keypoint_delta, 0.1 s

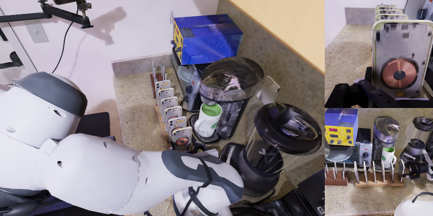R 75 651 409, -24 20 95, 97 -1 25, 76. Camera 749, 0 75 66, 100 0 0

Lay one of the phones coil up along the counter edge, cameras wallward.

R483452499535530498456528482
